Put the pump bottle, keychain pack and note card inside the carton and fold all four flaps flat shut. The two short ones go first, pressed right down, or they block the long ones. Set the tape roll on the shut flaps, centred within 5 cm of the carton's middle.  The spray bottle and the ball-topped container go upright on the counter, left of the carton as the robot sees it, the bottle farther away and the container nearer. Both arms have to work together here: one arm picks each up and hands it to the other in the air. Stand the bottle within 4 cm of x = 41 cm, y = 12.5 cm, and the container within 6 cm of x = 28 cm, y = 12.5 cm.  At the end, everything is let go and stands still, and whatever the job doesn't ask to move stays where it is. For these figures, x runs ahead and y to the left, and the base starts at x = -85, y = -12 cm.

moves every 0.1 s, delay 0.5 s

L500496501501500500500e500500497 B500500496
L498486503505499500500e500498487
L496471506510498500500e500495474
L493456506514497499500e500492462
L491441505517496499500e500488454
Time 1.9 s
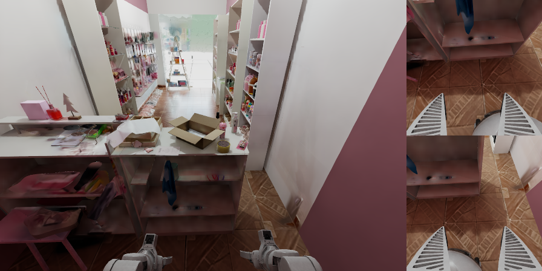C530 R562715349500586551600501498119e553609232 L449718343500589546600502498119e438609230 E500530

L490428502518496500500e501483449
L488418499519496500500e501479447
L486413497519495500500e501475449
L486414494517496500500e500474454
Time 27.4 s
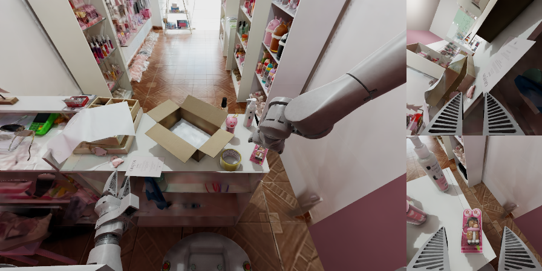C548 R566641362527585544587498450119e603511304 L418651331476522595550586492044e416581187 E500547

L530512484502516512500e489498510
L522510487502512508500e492499508
L513506492501507505500e495499505
L506502497500503502500e497499502
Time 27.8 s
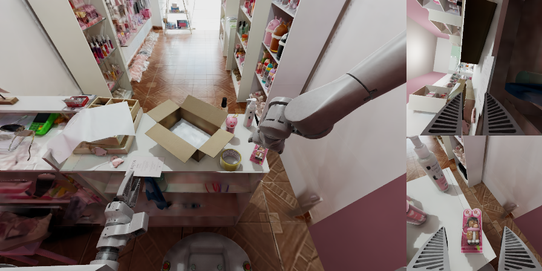C548 R566641362527585544587498450119e603511304 L432651329501510600516598490044e409581192 E500547

L502500499
hold
hold
hold
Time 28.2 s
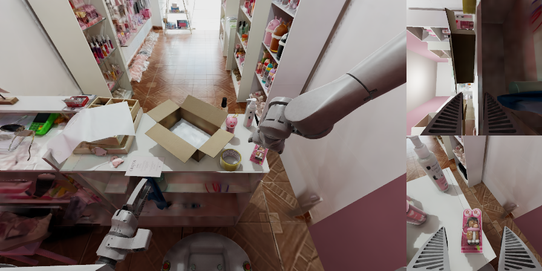C548 R566641362527585544587498450119e603511304 L443656323520508598499600492044e405580196 E500547

L502502505
L503504511
L503505515
L503505515
L502504512
L502503512
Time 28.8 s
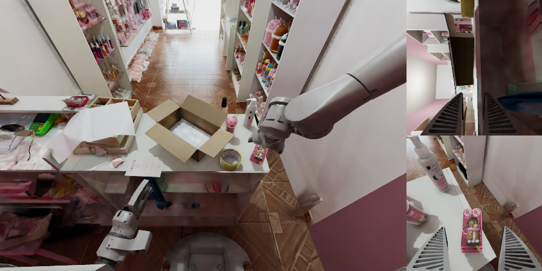C548 R566641362527585544587498450119e603511304 L444656323521508597498600492044e404580196 E500547

L504502514
L504502515
L503501514
L503501510
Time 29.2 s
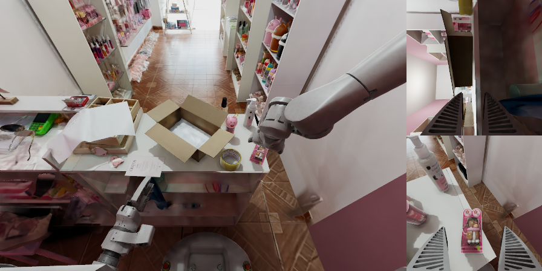C548 R566641362527585544587498450119e603511304 L445657328521508597498600492044e405582199 E500547

L503501508
L502502506
L502502505
L502502502500500500491
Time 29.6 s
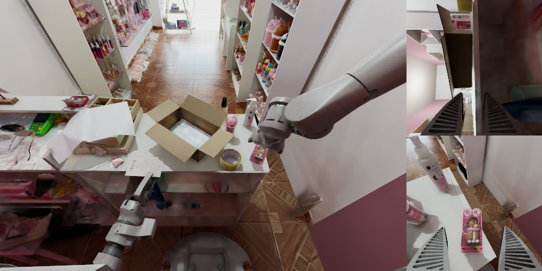C548 R566641362527585544587498450119e603511304 L446658333521508597498600492044e406585202 E500547

L501501501500500500491
L500501501500500500483
L500501501500500500483
L500501500500500500483
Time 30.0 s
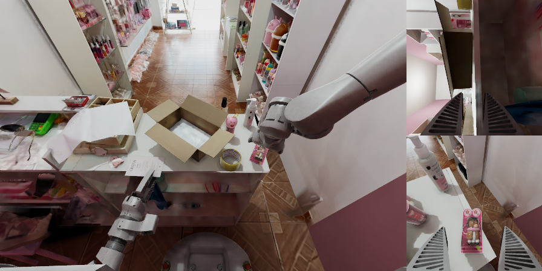C548 R566641362527585544587498450119e603511304 L446658336521508597498600492044e406586203 E500547

L501500500500500500487
L501500500500500500490
hold
hold
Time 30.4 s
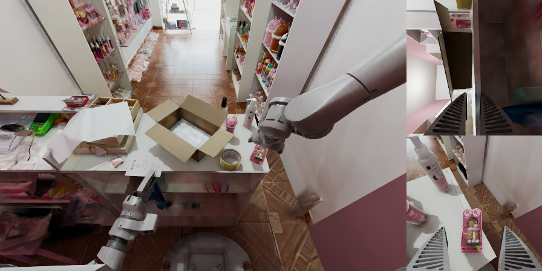C548 R566641362527585544587498450119e603511304 L446658336521508597498600492023e406586203 E500547

hold
hold
L500494500
L499488499
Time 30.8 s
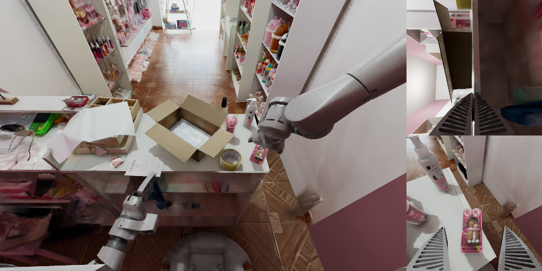C548 R566641362527585544587498450119e603511304 L446658336521508597498600492001e406586203 E500547

L497486498
L497486498
L496486498
L496487498
L496487498
